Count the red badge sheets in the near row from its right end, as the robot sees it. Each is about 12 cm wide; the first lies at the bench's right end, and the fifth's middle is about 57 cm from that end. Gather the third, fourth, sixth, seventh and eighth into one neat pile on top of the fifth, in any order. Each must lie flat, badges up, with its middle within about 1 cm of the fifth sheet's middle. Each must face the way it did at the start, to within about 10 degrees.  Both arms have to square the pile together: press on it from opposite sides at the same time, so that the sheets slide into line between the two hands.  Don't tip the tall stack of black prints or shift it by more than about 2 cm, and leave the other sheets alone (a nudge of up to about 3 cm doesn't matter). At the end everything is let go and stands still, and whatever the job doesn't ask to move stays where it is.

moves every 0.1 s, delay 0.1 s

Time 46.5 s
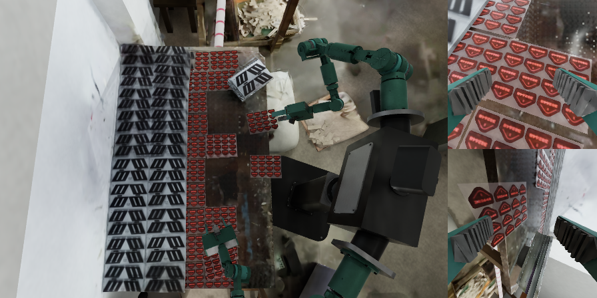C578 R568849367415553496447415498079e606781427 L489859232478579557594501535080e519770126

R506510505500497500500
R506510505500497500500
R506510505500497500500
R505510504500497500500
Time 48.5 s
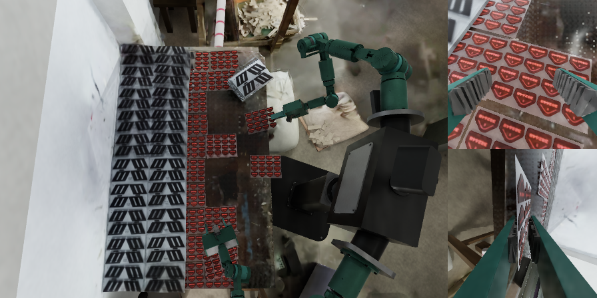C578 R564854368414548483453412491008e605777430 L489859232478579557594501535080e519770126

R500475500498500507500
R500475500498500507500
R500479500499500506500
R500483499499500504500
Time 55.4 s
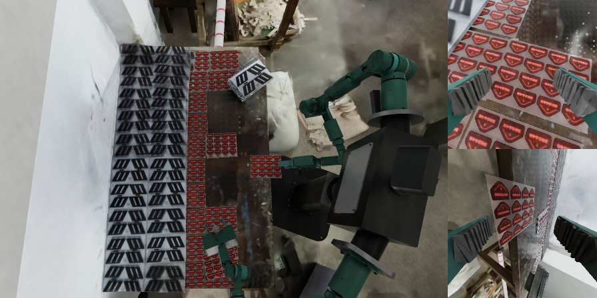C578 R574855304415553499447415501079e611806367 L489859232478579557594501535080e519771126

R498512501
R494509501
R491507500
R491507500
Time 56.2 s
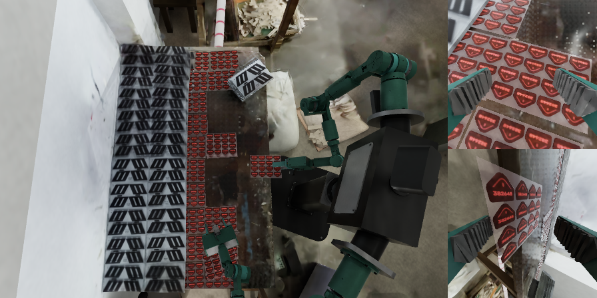C578 R568862304415553499447415501079e612807369 L489859232478579557594501535080e519771126

R499496501500500500460
R500492500500500501460
R500489500500500502460
R499485500500500504460
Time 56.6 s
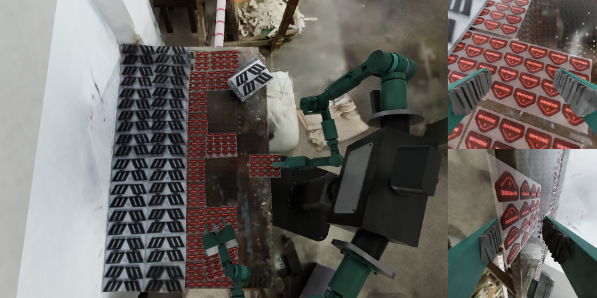C578 R567861304415553499447415501047e612806369 L489859232478579557594501535080e519771126

R499483500500500505464
R500479500500500505475
R500475500500500506487e504502499
R499474499500500507500e505502499
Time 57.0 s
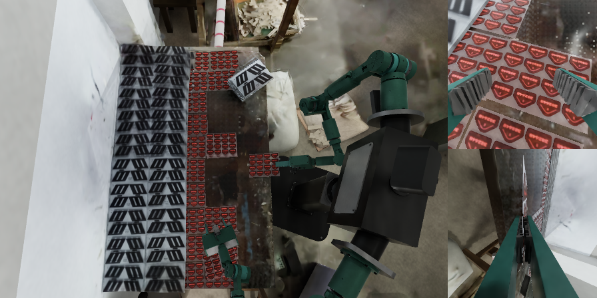C578 R567853305412547500453412500003e611806369 L489859232478579557594501535080e519771126

R500475500500500507500
R500479501500500506500
R500483500500500505500
R500491500
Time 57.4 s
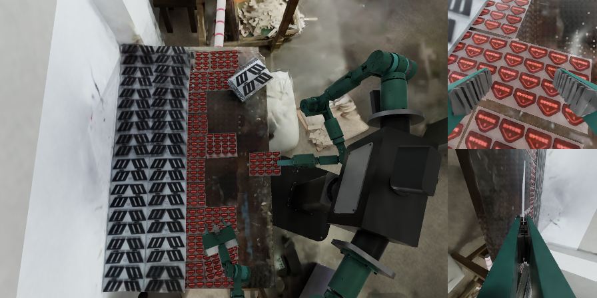C578 R567842305407537500463407501002e612806368 L489859232478579557594501535080e519771126

R500498500
hold
hold
R495500502 L501503501
R489501505 L502507501
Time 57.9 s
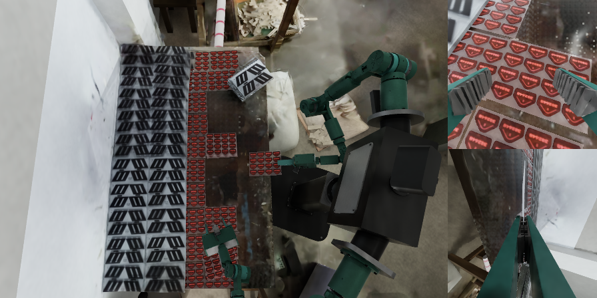C578 R567840304407536500464407501002e612806368 L489859232478579557594501535080e519771126

R490501505 L502506501
R490501505 L503507501
R488502506 L503507502
R490501506 L503506502
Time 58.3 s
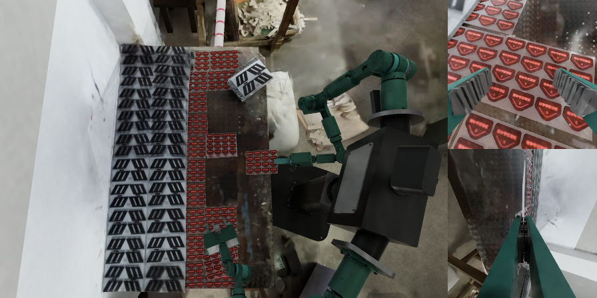C578 R562841306406535499465406500002e609805371 L491862233478579557594501535080e519773127

R490501505 L504505501
R488502505 L506505499
R490501505500499500499e498499510 L506505498
R490501506e497498511 L508504498
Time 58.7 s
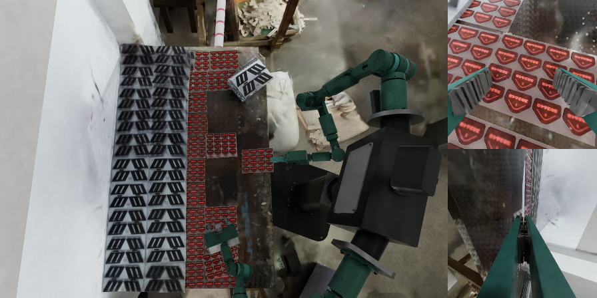C578 R558841309407536499464407500002e606804374 L492864234478579558594501535080e521775127

R488502507 L509502499
R490501505 L508502499
R491501505 L508502503
R489501506 L510502508
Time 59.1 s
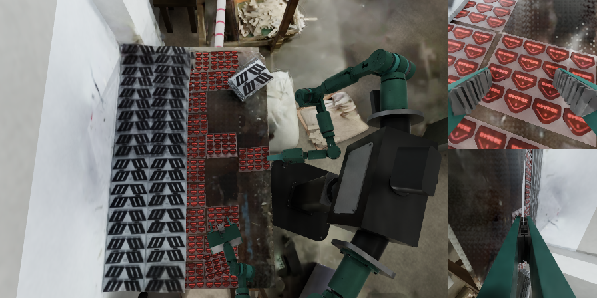C578 R553842311407536498464407500002e605802377 L495864235478578558594501535080e522776127

R489501505 L510502509
R490501505500499500499 L510501510
R489501506 L510501510
R489501506 L510501509
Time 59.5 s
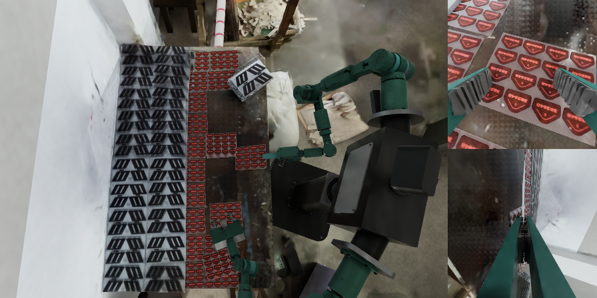C578 R549842313407536498464407500002e602801380 L499864239478578558594501535080e523779130

R489501505 L510502509
R489502505 L510502509
R490502506 L510502509
R490501506 L509501509
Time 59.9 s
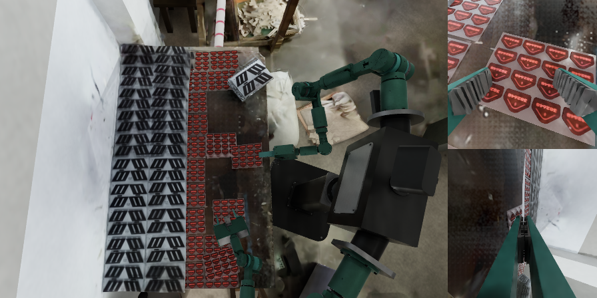C578 R544843315407536497464407500002e600799382 L503864244478578558594501535080e524783133

R489501505 L510502509
R489501505500499500499 L510502509
R489501506 L510501509
R489501506 L510501509
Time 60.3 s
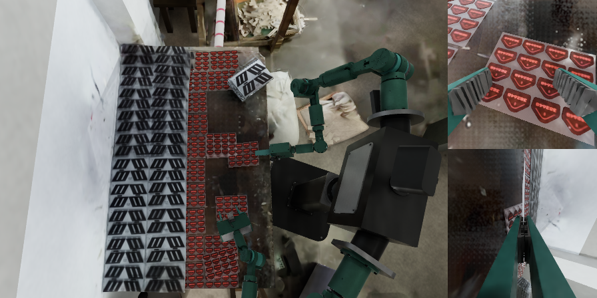C578 R540843317407536497464407499002e598797385 L506864248478578558594501535080e525786136

R490501505 L510502509
R489501505 L510501510
R489502506 L510501509
R489501506 L510502509
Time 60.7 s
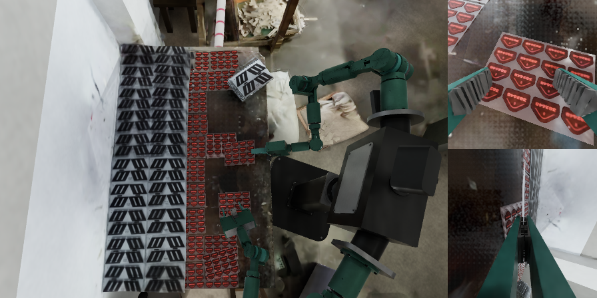C578 R535844319407536496464407499002e597795387 L510864252478578558594501535080e525789140

R489501505500499500499 L510502509
R489501505 L510501510
R490501506 L510501509
R490501505 L510502509
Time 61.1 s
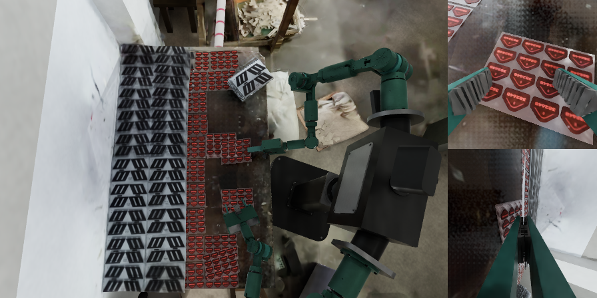C578 R530844321407536496464407499002e595793390 L514864257478578558594501535080e526792144

R489501506 L510502509
R489501506 L510501509
R489501505 L510502509
R489502505500499500499 L510502510
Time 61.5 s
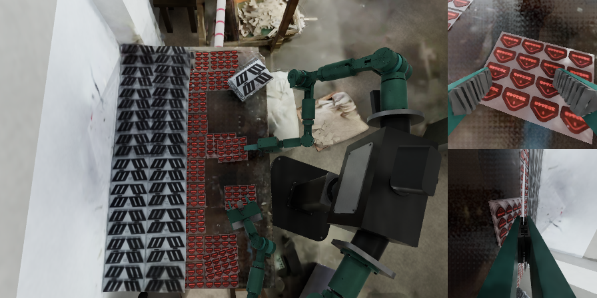C578 R526845324407536496464407499002e593792392 L518864261478578558594501535080e528794148

R490501506 L510501510
R490501506 L510501509
R489501505 L510502509
R489501505 L510502509
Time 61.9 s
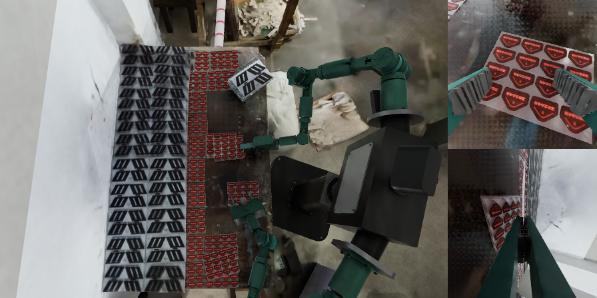C578 R521845326407536495464407499002e592790393 L522864266478578558594501535080e529797153

R489501505 L510501509
R489501506 L510501509
R490501506 L510502509
R494505503 L510502509
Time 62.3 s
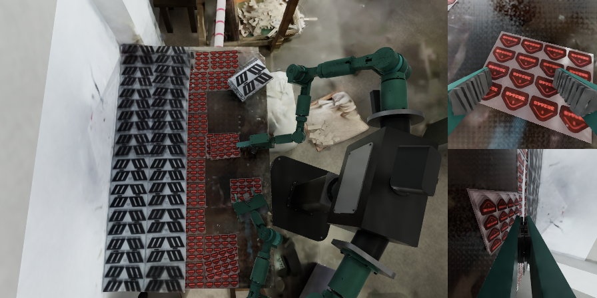C578 R517846328407536495464407499002e591788394 L526864270478578559594501535080e530799157

R497508501 L510501509
R498508501 L510501509
R498508500500499500540 L510502509
R498509499500499500540 L510502510
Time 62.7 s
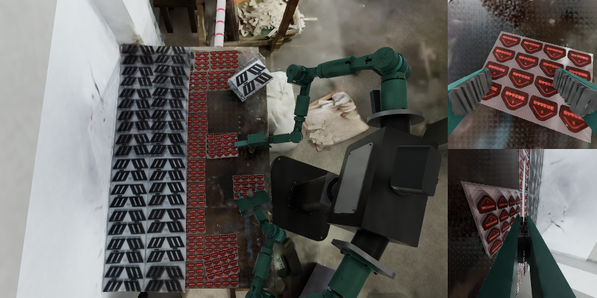C578 R514849329407535495465406498006e591789394 L530864275478578559594501535080e532801162

R498509500500500500540 L510501510
R499504500500500500540 L510501509
R499501500500500500540 L510502509
R498500500500500500536 L510502509
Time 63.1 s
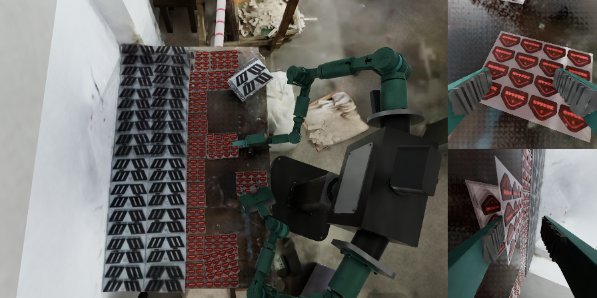C578 R514851329407535494465406498050e592790393 L534864279478578559594500535080e534803167

R498500500500500500524 L510501509
R498500500500500500513 L510501509
R498500499 L510502509
R498500499 L510502509
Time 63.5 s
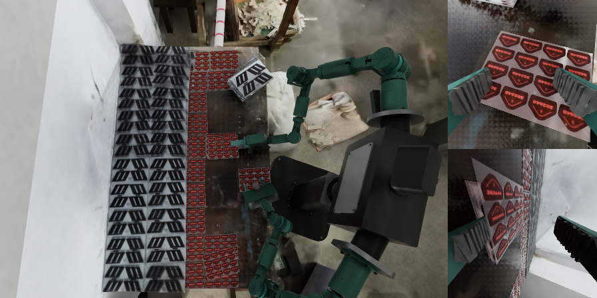C578 R513852329407536494464407498079e592790393 L537864284478578559594501535080e536804172

R498500500 L510501509
R498500500 L510501509
R497501500500500495500 L509502509
R497502500501500490500 L510502510
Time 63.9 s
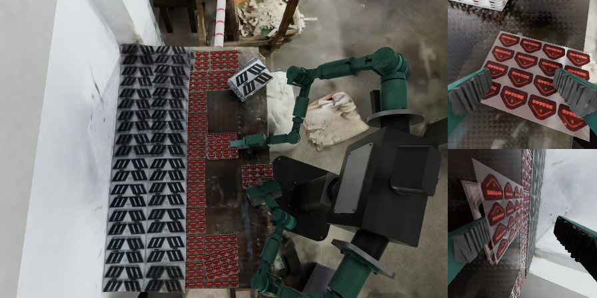C578 R513852329407537494463407498079e591789393 L542864288478578559594500535080e539805177

R496501500501500490500 L510501509
R496502500500500490500 L510501509
R497503500500500489500 L510502509
R497502501500500490500 L510501509
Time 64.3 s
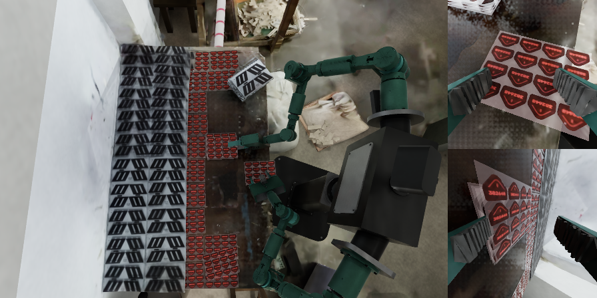C578 R512853328413550494450413497079e587784394 L545864292478578559594500535080e541806181

R499502501500501490500 L509501509
R501502500501501489500 L509502509
R502502500500500490500 L510501509
R504500500500500495500 L510501509
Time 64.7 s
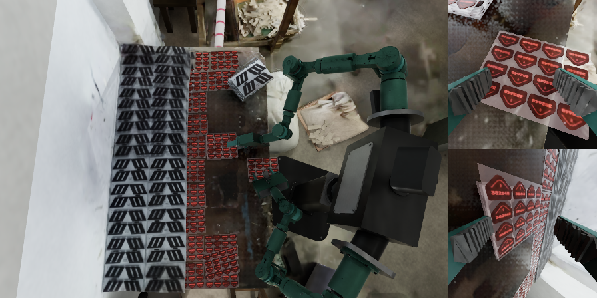C578 R512855328424565495435424496079e582778395 L549864297478578559594500535080e544807187

R507499501 L510502509
R509499501 L510502509
R510493501 L506493503
R512487501 L502485497
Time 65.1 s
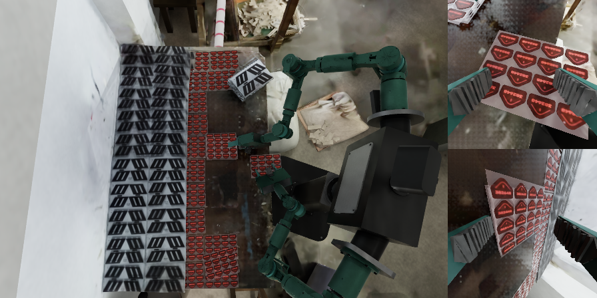C578 R514853328426567495433425496079e581776396 L553864301478578558594500535080e545807189

R515479497499500504500 L494473483507504502500
R517472492499500508500 L488462470515508503500
R517470491500500509500 L481463463515508504500
R518471491500500509500 L479462465515509504500
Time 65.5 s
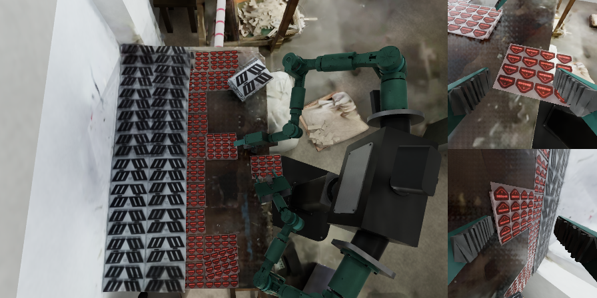C578 R521843327421560495440420497079e582776397 L550851292481569569596499527080e540805174

R518470491499500509500 L476462468516509504500
R518470491499500509500 L474463469516509504500
R510484495500500505500 L485481481508505502500
R503497498 L496497494
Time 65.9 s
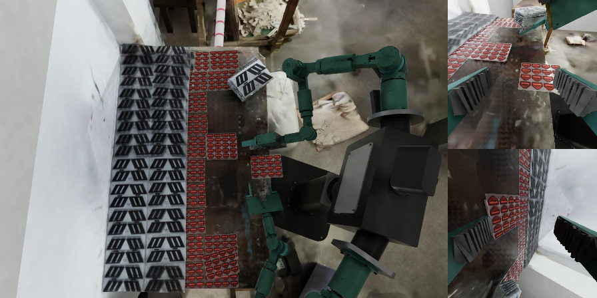C578 R528831323413550495450413498079e582778394 L541836279487551585599500515080e533798147

hold
hold
hold
R509509497e504507496
R533529488502500498500e516526484
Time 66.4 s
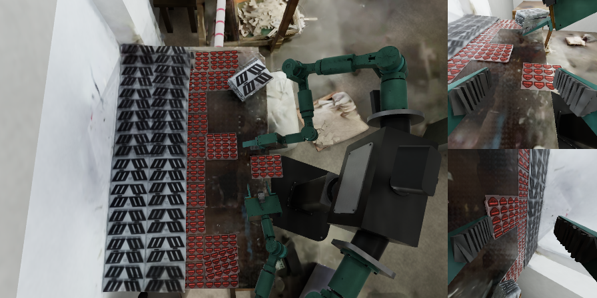C578 R529831323413549495451413498079e584781392 L540835278488550585599500514080e533797145

R562546475503499497500e533545469
R583547465501499497500e547553460
R589536462499499497500e554549458
R578521465497499499500e550537463
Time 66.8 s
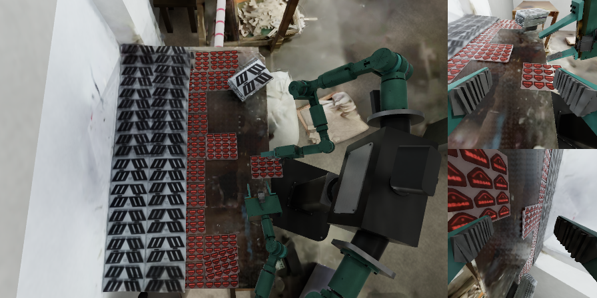C578 R557848312415552496448415495079e597797380 L540835278488550585599500514080e533797145

R550509477e534521476
R519502491e514507490
R503500499
hold
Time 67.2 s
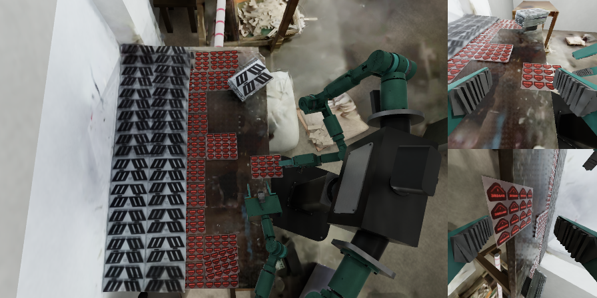C578 R575852304415553494447415497079e610806371 L540835278488550585599500514080e533797145

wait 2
R502505501
R503511503
R502513502
R500513501
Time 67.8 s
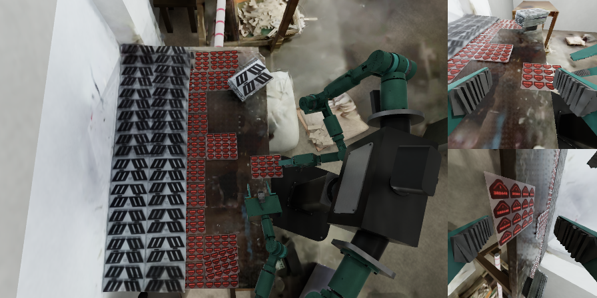C578 R575855305415553494448415497079e611806372 L540835278488550585599500514080e533797145

R496511501
R492509500
R489507499
R489507499
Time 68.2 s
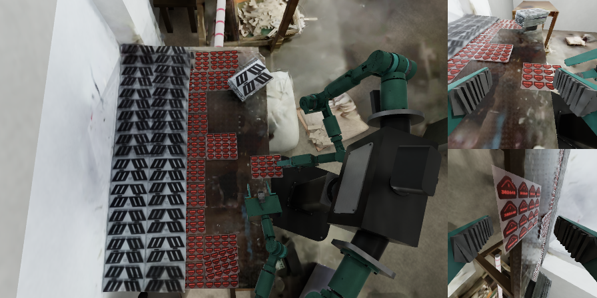C578 R574859305415553494447415496079e611806372 L540835278488550585599500514080e533797145

R489507500
R489507500
R494501500500500500460e502501503
R499496500500500500460e503502503
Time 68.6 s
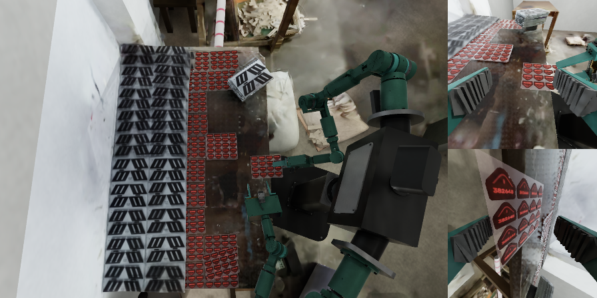C578 R568862305415553494448415496075e610806373 L540835278488550585599500514080e533797145

R500492500499500501460
R500489500499500502460
R500486500500500503460
R500483500500500504464
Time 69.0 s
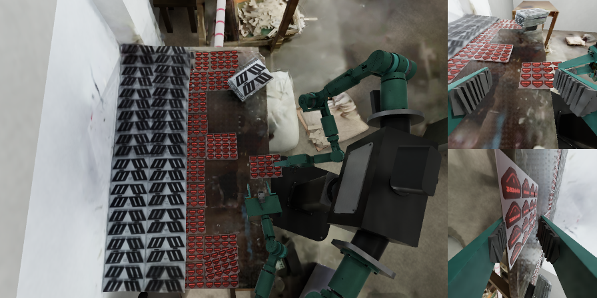C578 R568859305414551494449414497030e610806373 L540835278488550585599500514080e533797145

R500478500500500505475
R500475499500500506487
R499474499499500507500
R500475500499500507500
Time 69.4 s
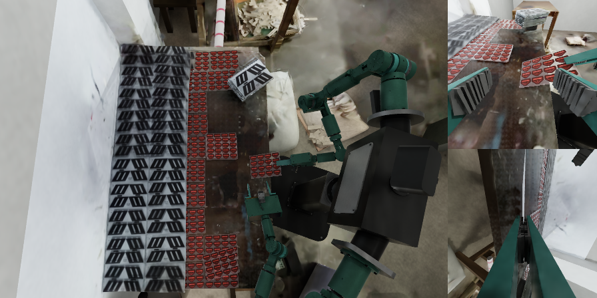C578 R567850305411544494456410497002e609805373 L540835278488550585599500514080e533797145

R500479500499500506500
R500483499500500505500
R500491500
R500497500e504502502
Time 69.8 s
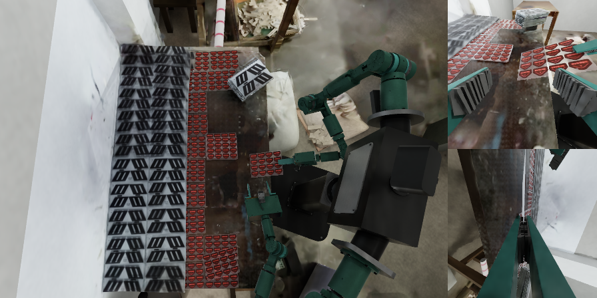C578 R568841305407536494464407498002e609805371 L540835278488550585599500514080e533797145

Re505503503
hold
hold
hold
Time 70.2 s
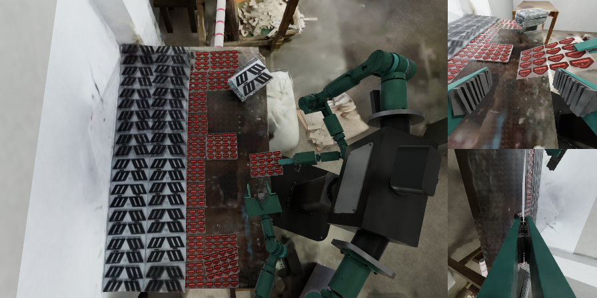C578 R568840305407535494465406498002e610805372 L540835278488550585599500514080e533797145

R493503501e496498503
R475509505501498501499e483491510
R453514512502496501499e469480520
R434516523502497501499e460471527
R421512534e457463529
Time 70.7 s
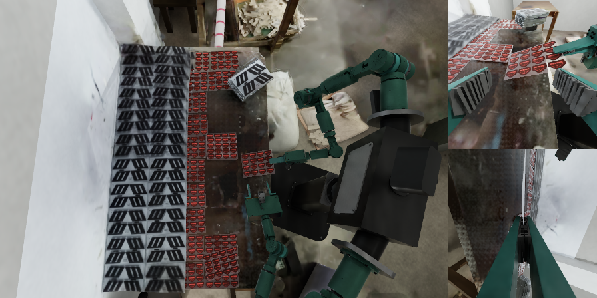C578 R554845308407535490465406495002e600799378 L540835278488550585599500514080e533797145

R417505541501501500499e459458529
R423498543500503499499e465458527
R438493539498504499499e475465521
R462492525e486478514
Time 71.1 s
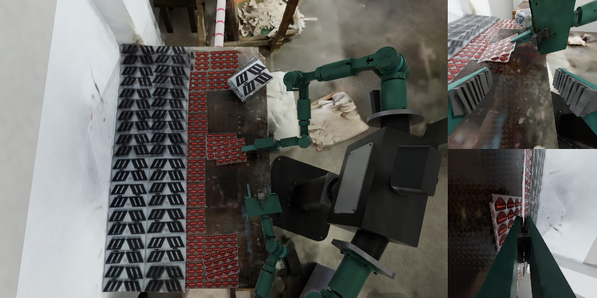C578 R521847325407536492464407496002e585784388 L540835278488550585599500514080e533797145

R486496510e495491505
R498500501
hold
hold
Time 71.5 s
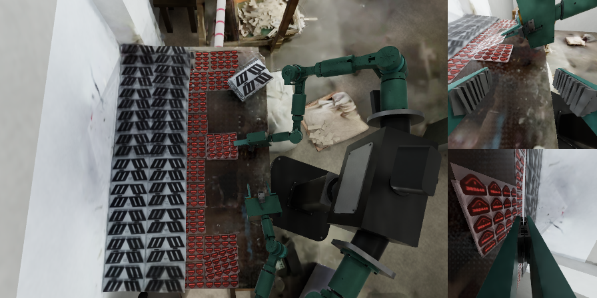C578 R514845329407536494464407498002e582779391 L540835278488550585599500514080e533797145

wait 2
R500505500
R499511500
R499513500500500500540
R500512500500500500540
R499507499500500500540
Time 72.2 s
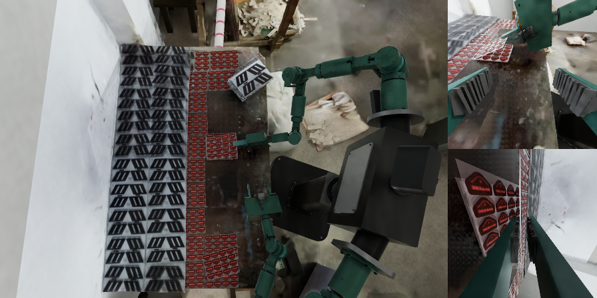C578 R513849330407536494464407498016e583780390 L540835278488550585599500514080e533797145

R498502499500500500540
R498500500500500500540
R498500500500500500536
R497500499500500500524
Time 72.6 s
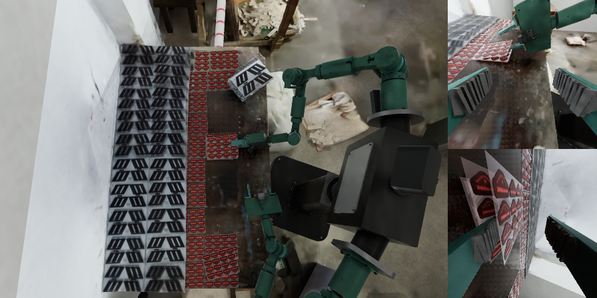C578 R513851330407536494464407497061e583781390 L540835278488550585599500514080e533797145

R497500499500500500513
R497502500500500493500
R496504500500500486500
R494502500501500485500
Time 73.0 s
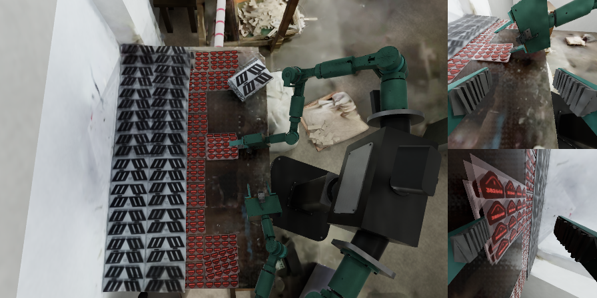C578 R512852329410543493457410497079e581778390 L540835278488550585599500514080e533797145

R495502500501500485500
R498503500500500485500
R502504500501500484500
R507500501500501491500
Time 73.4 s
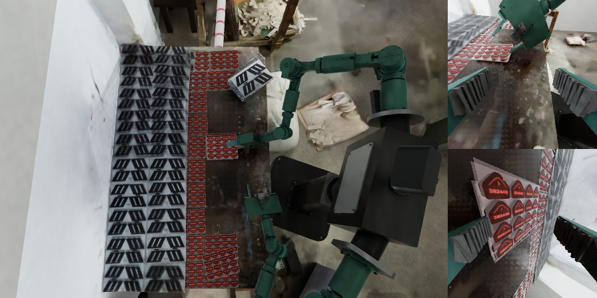C578 R511854329423564494437423495079e576769392 L540835278488550585599500514080e533797145

R510497501
R511493504
R510486506
R507476516
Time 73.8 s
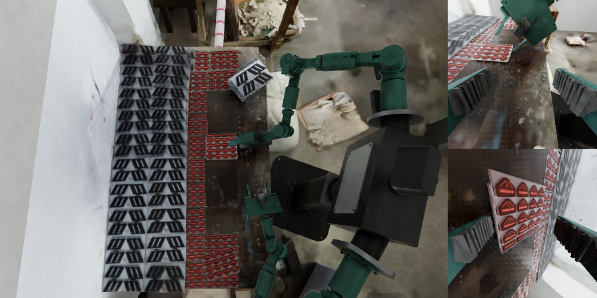C578 R515851330426567494433426496079e575765395 L540835278488550585599500514080e533797145

R504468525
R499464533
R497462535
R497478521
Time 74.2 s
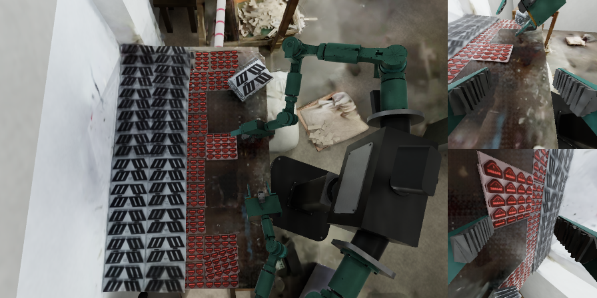C578 R516838341426567494433426496079e574755405 L540835278488550585599500514080e533797145

R498495506
hold
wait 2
R495502500500499501500e500501500
R480507502498499504500e501505500
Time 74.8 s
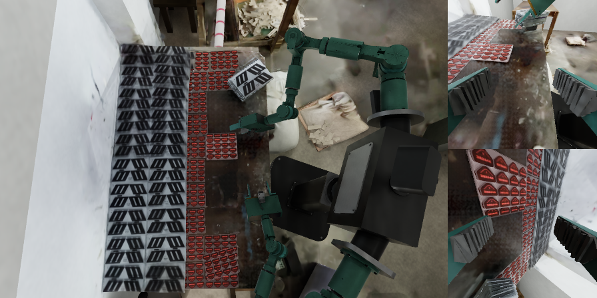C578 R515834344425566494434425496079e575751410 L540835278488550585599500514080e533797145

R464514505496499508500e503511499
R457520509496497510500e504515498
R458525513498495509500e505516498
R464529517501493507500e505516498
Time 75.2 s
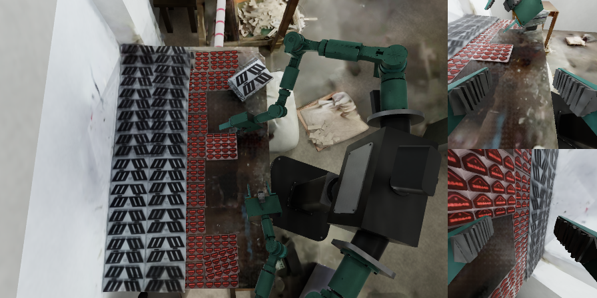C578 R499841347418557488443418498079e576755410 L540835278488550585599500514080e533797145

R474531519503492504500e505515498
R484527517503493502500e504512499
R493517511502495500500e503507500
R498507504e501502500
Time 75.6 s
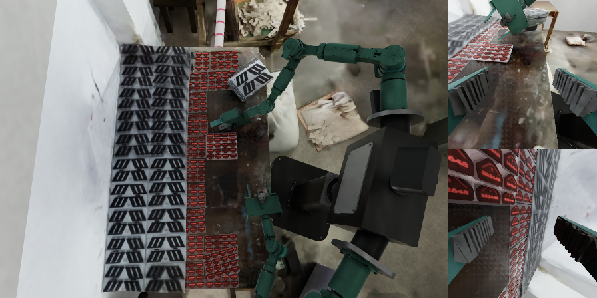C578 R489852355417553482448415490079e578761409 L540835278488550585599500514080e533797145

hold
hold
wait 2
L499502502e500500501
L497508506500501500500e499501504
